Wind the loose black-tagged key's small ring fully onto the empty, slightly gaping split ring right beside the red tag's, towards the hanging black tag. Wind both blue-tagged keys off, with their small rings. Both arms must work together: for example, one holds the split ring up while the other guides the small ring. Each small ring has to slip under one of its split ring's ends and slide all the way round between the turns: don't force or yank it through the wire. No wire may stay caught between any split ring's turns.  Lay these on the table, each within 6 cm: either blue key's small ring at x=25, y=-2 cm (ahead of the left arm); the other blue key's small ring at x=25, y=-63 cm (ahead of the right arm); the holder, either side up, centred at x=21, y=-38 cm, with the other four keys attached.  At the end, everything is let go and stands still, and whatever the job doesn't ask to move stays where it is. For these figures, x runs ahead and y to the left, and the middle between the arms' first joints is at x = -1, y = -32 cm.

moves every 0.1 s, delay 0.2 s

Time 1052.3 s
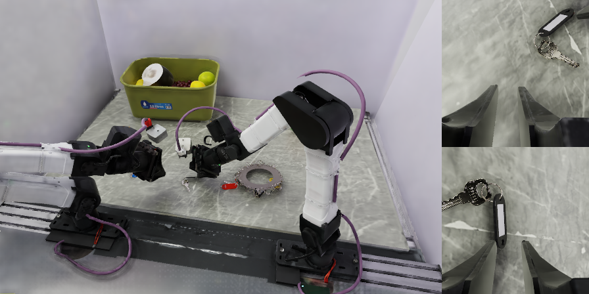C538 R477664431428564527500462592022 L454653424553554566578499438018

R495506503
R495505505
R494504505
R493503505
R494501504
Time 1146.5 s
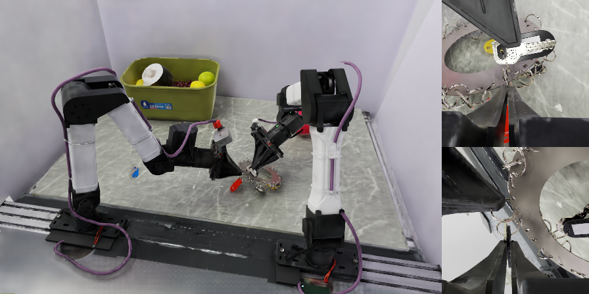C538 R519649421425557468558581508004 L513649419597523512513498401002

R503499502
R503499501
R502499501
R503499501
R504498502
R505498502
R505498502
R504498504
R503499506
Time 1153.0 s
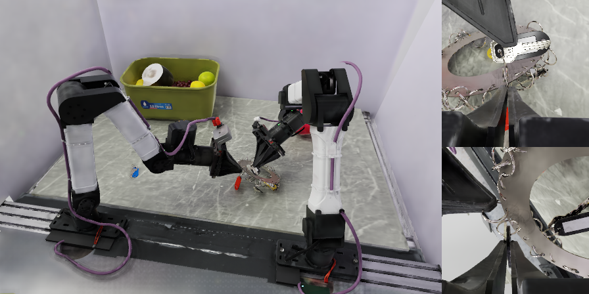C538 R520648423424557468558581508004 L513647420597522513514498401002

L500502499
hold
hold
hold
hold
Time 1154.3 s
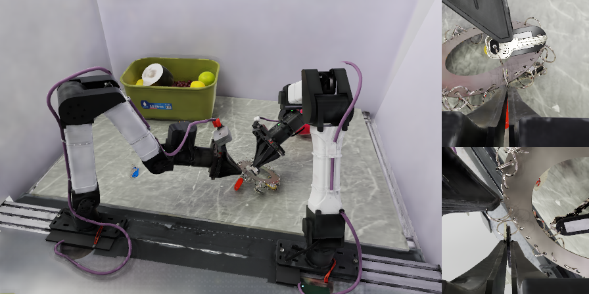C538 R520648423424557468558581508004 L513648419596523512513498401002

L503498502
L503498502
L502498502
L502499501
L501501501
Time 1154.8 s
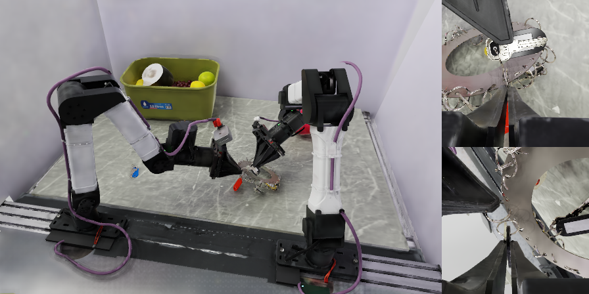C538 R520648423424557468558581508004 L513648419597523512513498401002

hold
L500502501
hold
hold
hold
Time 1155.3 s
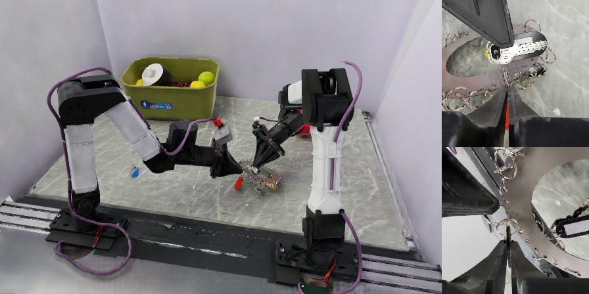C538 R520648423424557468558581508004 L514647419597523512513498401002

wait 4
R500500499
R500500498
R500500498
R500500497
R500500497 L499500499
R500500497 L498500499
R500499498 L498501499
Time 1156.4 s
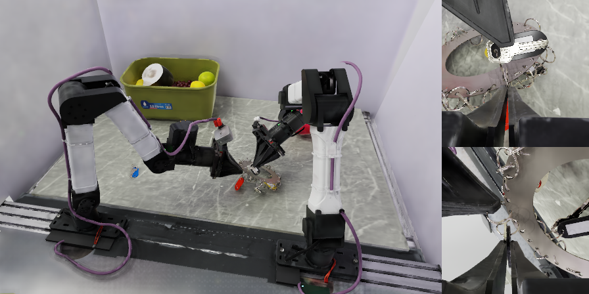C538 R520648423424557468558581508004 L514648419597523512513498401002

L497501500
R501499498 L497501499
R501499497 L497501499
R501498498 L497501498
R500498500 L497501498
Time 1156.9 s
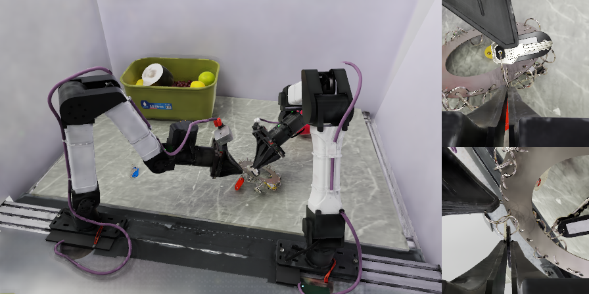C538 R520649422424556467558581507004 L514648419597523512513498401002

R500498502 L497501498
R500498502 L497501498
R500498502 L497502498
R500498502 L498502498
L499500499
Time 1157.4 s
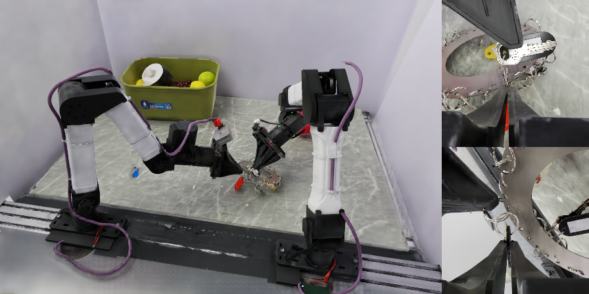C538 R520649421424556467558581507004 L513648419597523512513498401002

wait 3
R501500500
R501500499
R502500498
R502500497
R502500496
R502500495
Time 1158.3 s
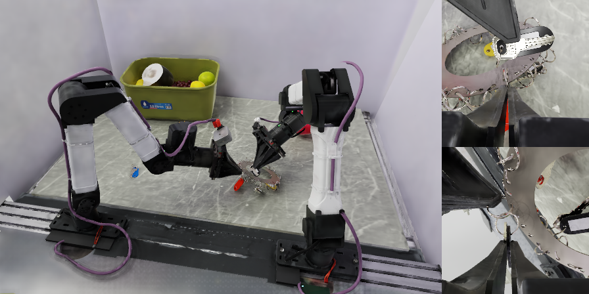C538 R520648421424557468558581508004 L513648419597523512513498401002

R502501496
R502501497
R502502498
R502502498
R502502498
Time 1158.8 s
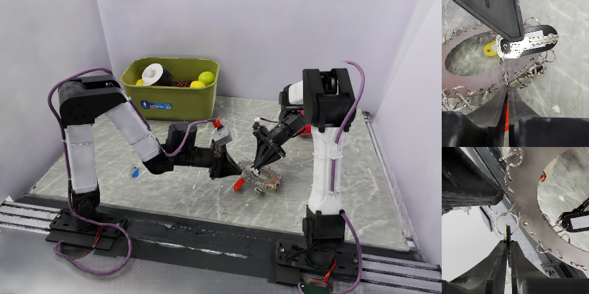C538 R520648420424557468558581508004 L513648419597523512513498401002

R502501498
hold
hold
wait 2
R500501499
R500501498 L501499500
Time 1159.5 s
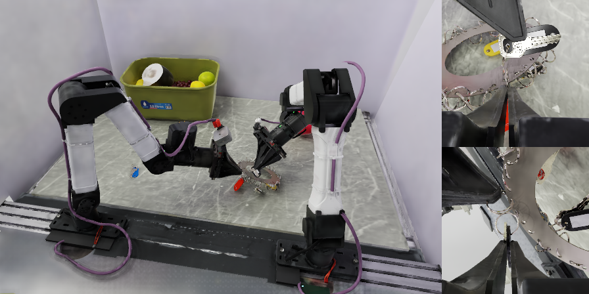C538 R521648420424557468558581507004 L513648419597523512513498401002

hold
hold
hold
hold
hold
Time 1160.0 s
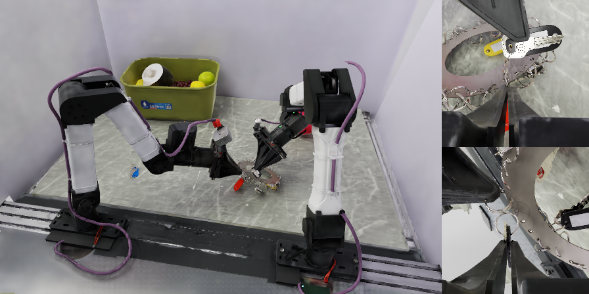C538 R521648420424557468558581508004 L513648419597523512513498401002

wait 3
L502499501
L503499501
L503499501
L503498502
L503497502
L504497502
L504497502
L503498502
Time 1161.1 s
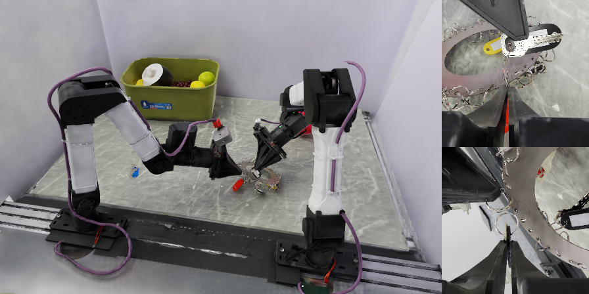C538 R521648420424557468558581508004 L513649419596524512513498401002

L502499502
hold
hold
hold
hold
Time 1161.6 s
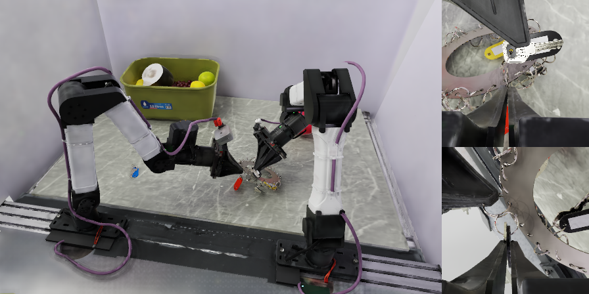C538 R521648420424557468558581508004 L514648419597523512513498401002

R501499500
R503498500
R503498498
R503498496
R503498494
R502498493
R501499495
R500500497
R499501498
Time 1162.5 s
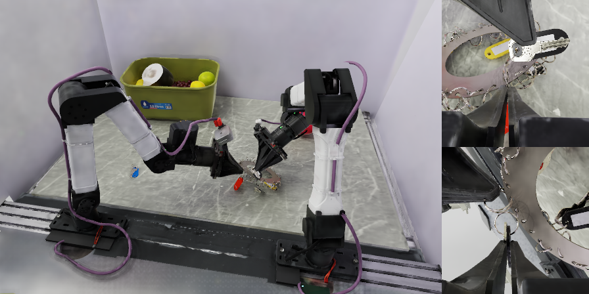C538 R521648418424557468558581508004 L514648419597523512513498401002

R498502499
R498501501
R499500502
R499500504
R499500505
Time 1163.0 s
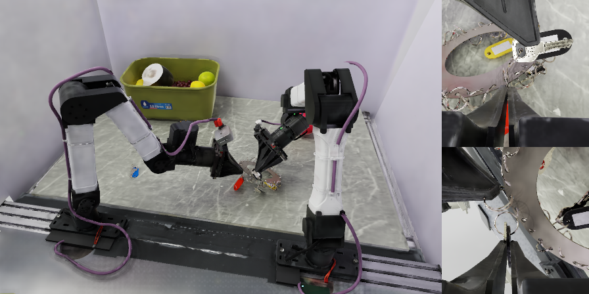C538 R521648418424557468558581508004 L514648419597523512513498401002

R499500506
R500500507
R500500507
R499500507
R499500506
R499500506
R500501505
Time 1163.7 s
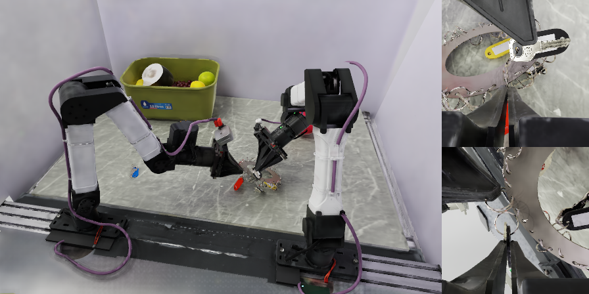C538 R521648419424557469558581509004 L514648419597523512513498401002

R499501504
R499502504
R499502504
R499502503497501500497
R499503501497501500497
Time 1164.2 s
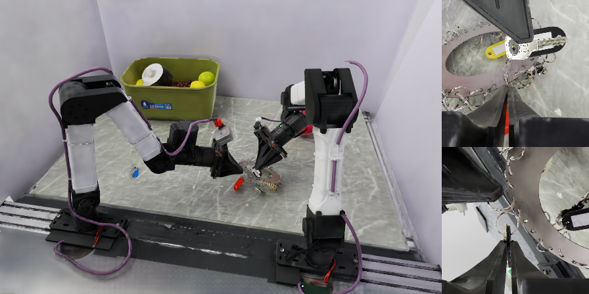C538 R521647420424558469558581510004 L514648420596523512513498401002

hold
L500498499
L500498499
L500498499
hold
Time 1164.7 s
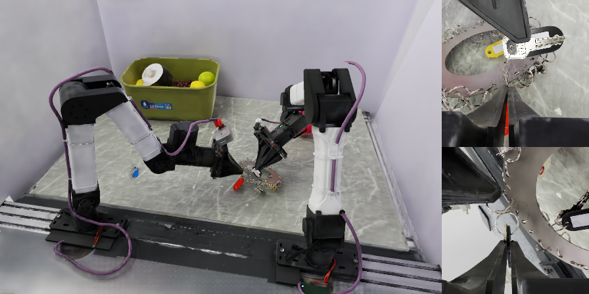C538 R521648420424557468558581508004 L514648420596524512513498401002

hold
hold
hold
hold
hold
hold
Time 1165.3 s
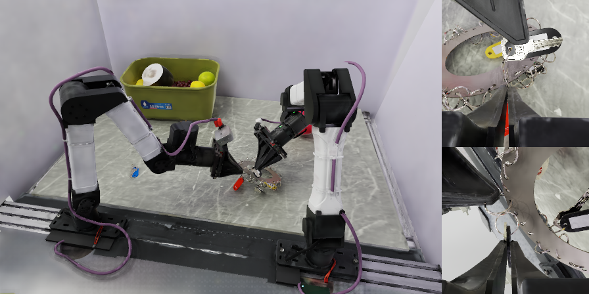C538 R521648420424557468558581508004 L514648420596523512513498401002

R501498500
R502498499
R502498498
R501498496
R501498494
R501498492
R500499492
R498499493
R497498495
R496498496
R497498497
R498497497
R498497498
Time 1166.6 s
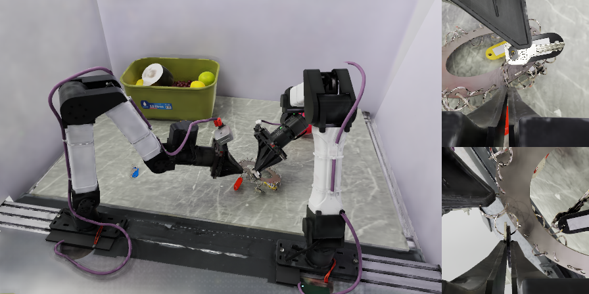C538 R521649419424557468558581507004 L514648420597523512513498401002

R498497498
R498497499
R498497500
R498497501
R498497501
R498497502
R498497501
R498497501
R498498500
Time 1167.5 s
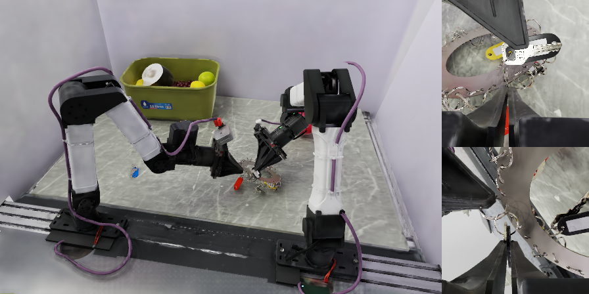C538 R521649420424557469558581508004 L514648420597523512513498401002

R498498500
R498498499
R498498498
R499499498
hold
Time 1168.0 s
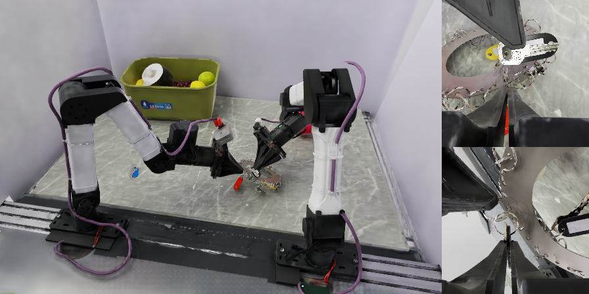C538 R521649421424557469558581509004 L514648420597523512513498401002

hold
hold
hold
hold
hold
R501499500
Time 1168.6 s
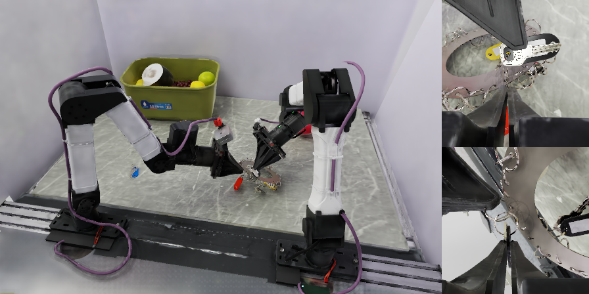C538 R520648420424557469558581508004 L514648420597523512513498401002

R502499500
R503499500
R504499500
R504499498
R504499495
R504500495
R504500492
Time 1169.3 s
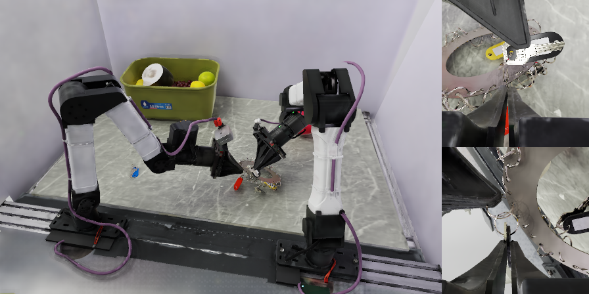C538 R520648420424557468558581507004 L514648420597523512513498401002

R504499490
R504499492
R503498495504499501497
R503497498505499501497
R503497498505499501497
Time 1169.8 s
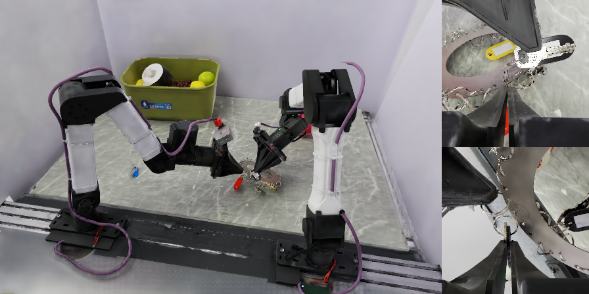C538 R521649417424556466558581504004 L514648420597523512513498401002

R503497498505499501497
R502497498505499501497
R501498499505499500497
R500500501504500500497
R499503501
R499504502
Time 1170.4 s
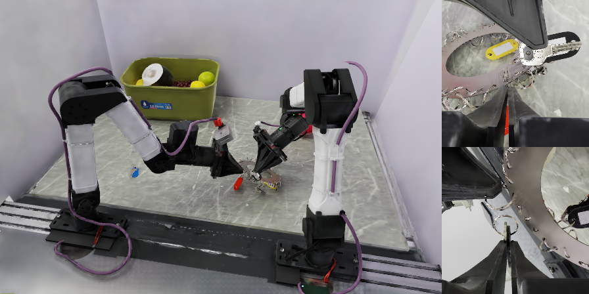C538 R521647416424556467557582507004 L514648420597523512513498401002

R499503502
R499502502
R499502502
R499502502
R499502502
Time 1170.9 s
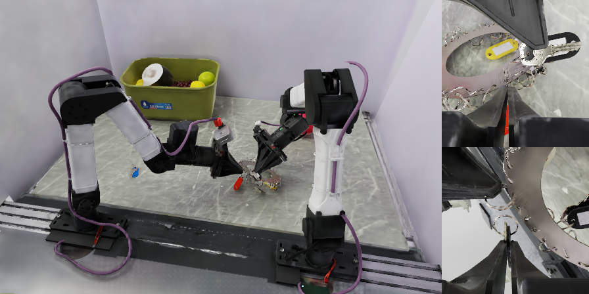C538 R521648416424557467557581508004 L514648420597523512513498401002

hold
hold
hold
hold
hold
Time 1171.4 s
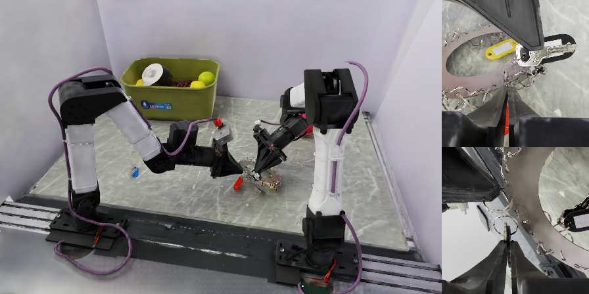C538 R521648417424557468557581509004 L514648420597523512513498401002

R500500498
R500499497
R500499496
R500498496
R499498498
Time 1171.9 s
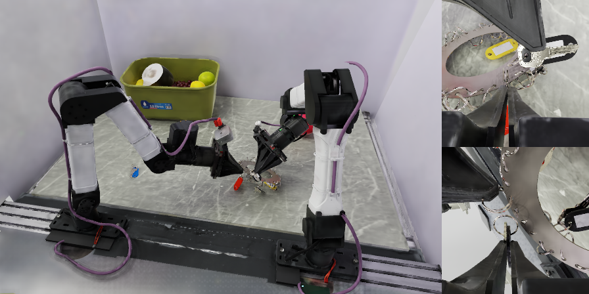C538 R521649416424557468558581508004 L514648420597523512513498401002

R499498499
R498499500
R497499500
R496500500
R496499500
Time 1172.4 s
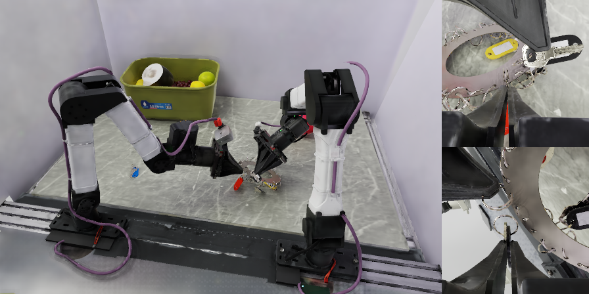C538 R521648416424557468558581507004 L514648419597523512513498401002

R495500500
R494500500
R495499500
R496499501
R497499502
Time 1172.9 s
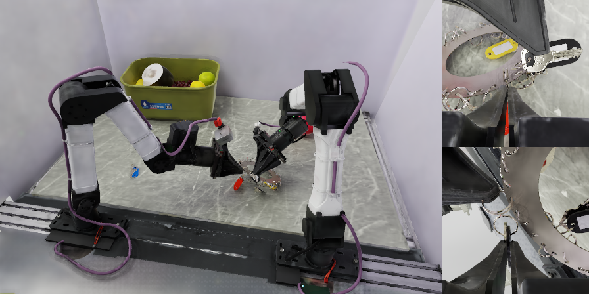C538 R520649416424557469558581507004 L514648419597523512513498401002

R497499503
R498498504
R499498504
R499498505
R500497506
R500497507
R501497506
R502498505
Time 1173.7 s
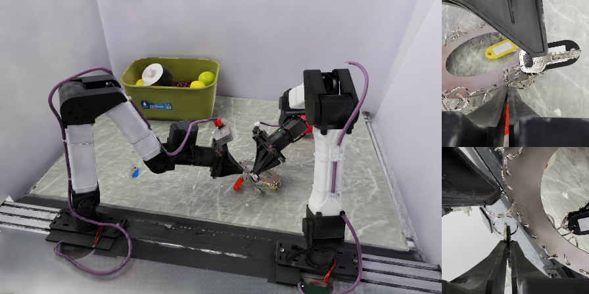C538 R520649416424557469558581508004 L514648419597523512513498401002

R502498504
R502499505
R501499505
R501500505
R502502504
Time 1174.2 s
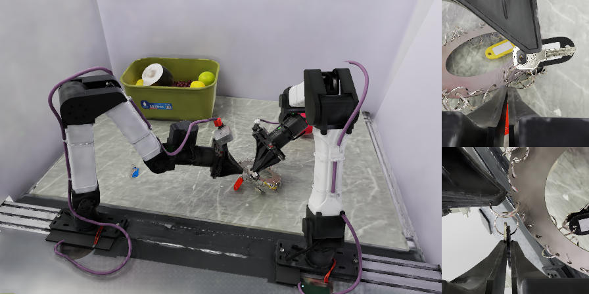C538 R519647418424558470558581509004 L514648419597523512513498401002

R502502503
R502502503
R502502503
R502502504
R502503503
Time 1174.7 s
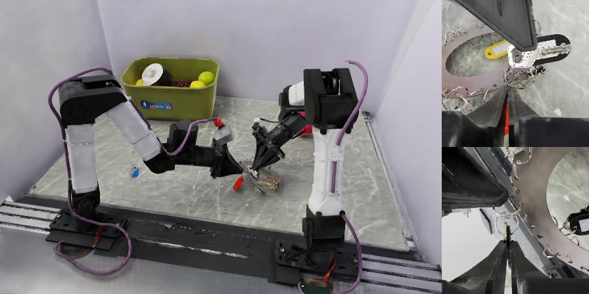C538 R519647419424557470558581508004 L514648419597523512513498401002

R502503504
R502503503
R502503503
R502503502
R502503502
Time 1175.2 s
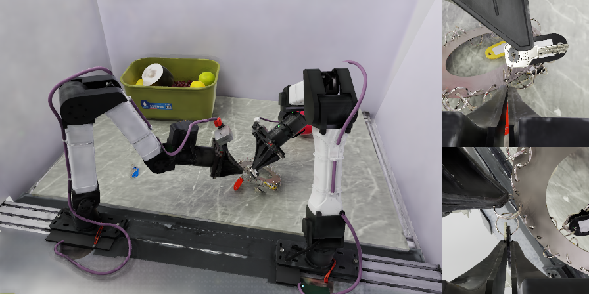C538 R519647419424557470558581508004 L514648419597523512513498401002

R502503501
R502501500
hold
hold
hold
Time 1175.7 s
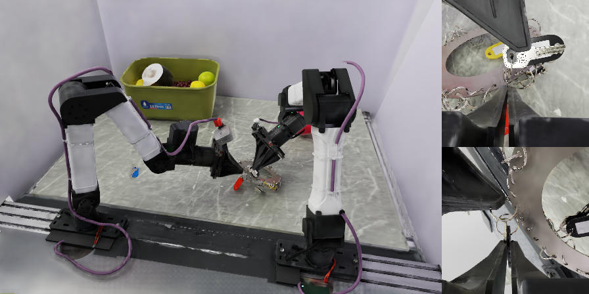C538 R520648419424557468557582508004 L514648419597523512513498401002

hold
hold
R500501501
hold
R500501501
R500501501
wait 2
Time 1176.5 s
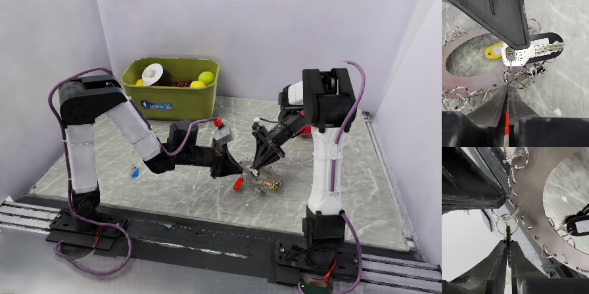C538 R520647420424557468557582508004 L514648419597523512513498401002

R501501501
R502501500
R503501500
R504500500
R505500500
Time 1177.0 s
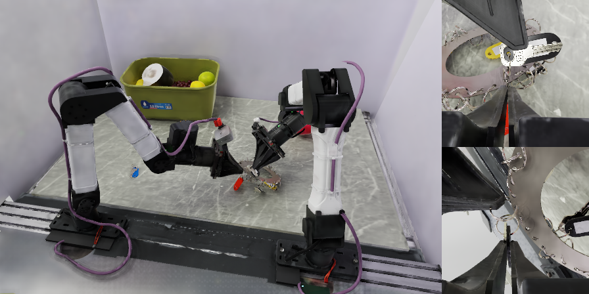C538 R520648420424557468557581509004 L514648419597523512513498401002

R505500500
R504500499
R504500499
R503499499
R503499499
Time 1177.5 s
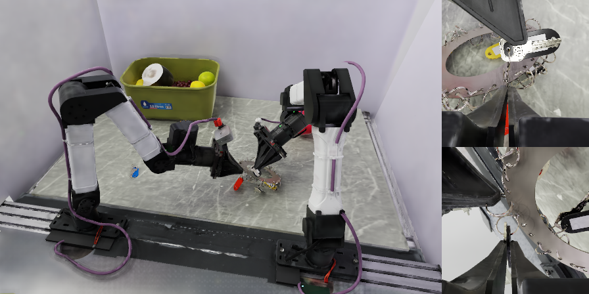C538 R521648420424557468558581508004 L514648419597523512513498401002

R502499499
hold
hold
hold
hold
R501500500
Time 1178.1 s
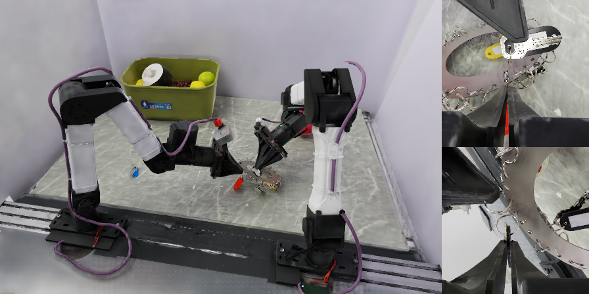C538 R522648420424557468558581508004 L514648419597523512513498401002

hold
R500500501
R500500502
R500500502
hold
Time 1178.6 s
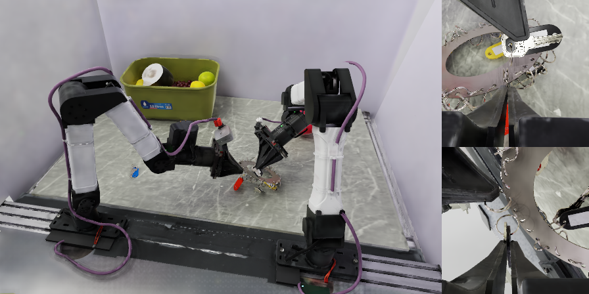C538 R522648420424557468558581508004 L514648419597523512513498401002

R500500501
R500500502
R500500502
hold
hold
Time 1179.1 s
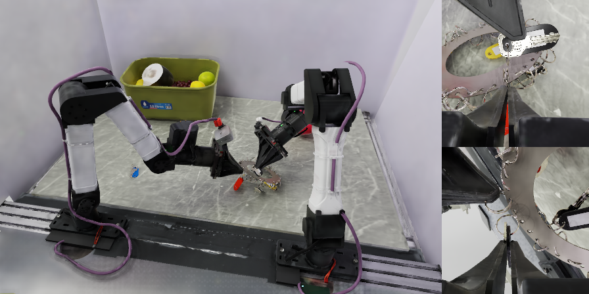C538 R522648421424557468558581509004 L514648419597523512513498401002

hold
hold
hold
hold
R499500500
R499500500
R499501501
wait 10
R499500501
hold
R499501501
hold
R499501501
hold
hold
hold
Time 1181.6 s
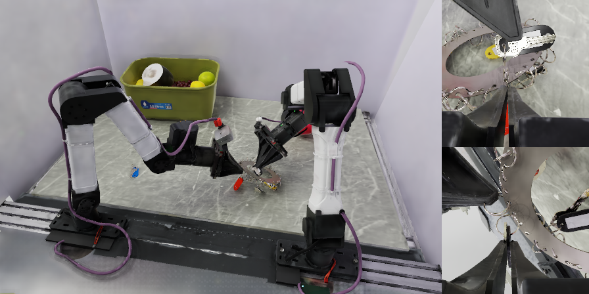C538 R522648422424557468558581509004 L514648419597523512513498401002

hold
hold
hold
hold
hold
R499500499
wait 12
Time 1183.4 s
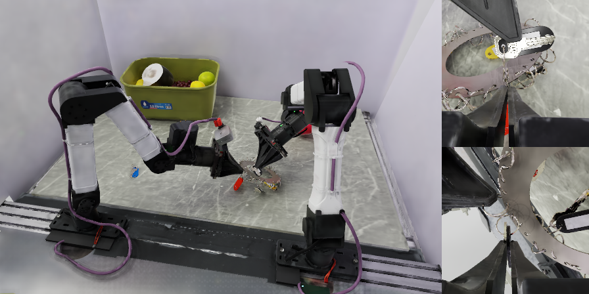C538 R522648422424557469558581508004 L514648419597523512513498401002

hold
hold
hold
R499499499
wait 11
R499499500
hold
hold
hold
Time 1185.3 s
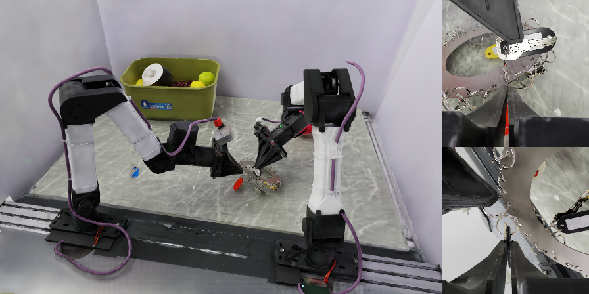C538 R522648421424557469558581508004 L514648419597523512513498401002

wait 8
R499500500
hold
R498500500
hold
hold
L501498501
L501498501
L501498501
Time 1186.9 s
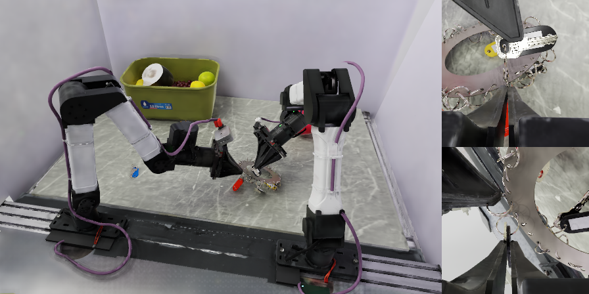C538 R521648421424557468558581508004 L514648419596524512513498401002

L501498501
L501498501
L501498501
L501498501
L501498500
L501498500
L501498500
L501498501
L501498501
L501498500
L501498500
R500500499 L501498500
R500501499 L501498501
L501498500
R499501499 L501498501
R499502500 L501498501
R499502500 L501498501
L501498501
L501498501
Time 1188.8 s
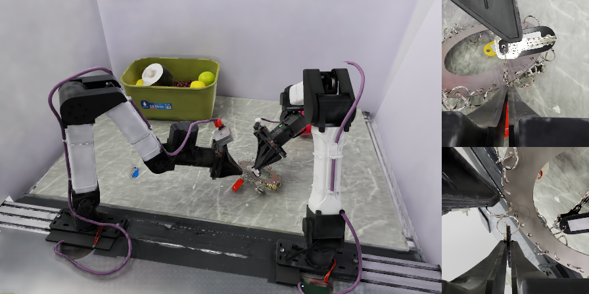C538 R521649421424557469558581508004 L514649419596524512513497401002

L501498501
L501497501
L501497501
L501498501
L501498501
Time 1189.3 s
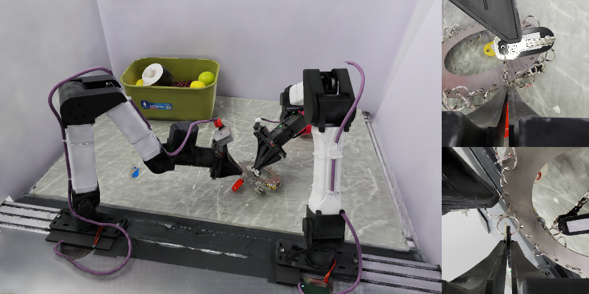C538 R521649421424557469558581509004 L514649419596524512513497401002

L501498501
L501498501
L501498501
L501498501
hold
R502501499 L499504500
R503502500 L499504499
R503502500 L499504499
R504501500 L499504500
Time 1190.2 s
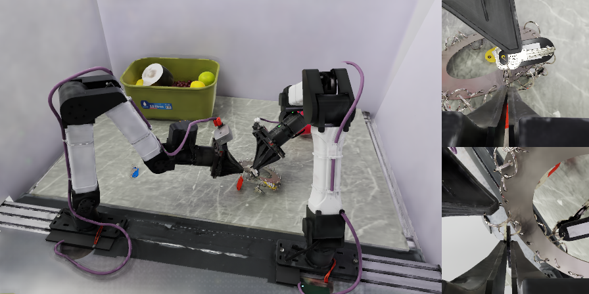C538 R520648421424556469557582508004 L514647419597522512513498401002

R506500500 L499504500
R507500500 L499504500
R509499499 L499504499
R508498502 L499504499
R506497504 L499504500
R505497507 L499504500
R504497510 L499503500
R504498509 L499504499
R504499507 L498504498
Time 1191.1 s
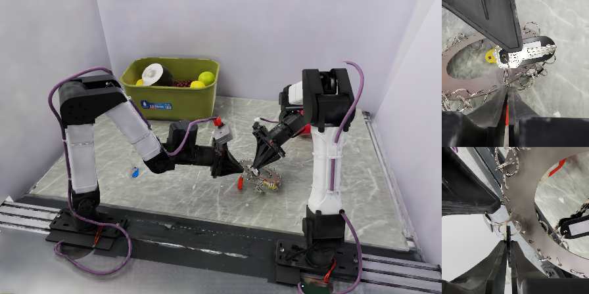C538 R520648422424556468557582507004 L514647420597521513513498401002

R503500506 L498504498
R502501506 L498505498
R500502506 L498504498
R499503506 L499504498
R499503505 L499503498
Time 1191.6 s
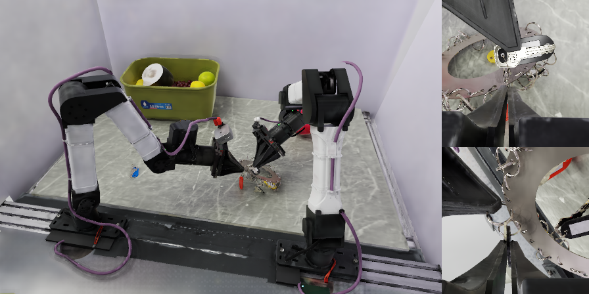C538 R520647422424556467557582507004 L514647420597522513514498401002

R500503503
R502503501
R502503499
R503502498
R503500498
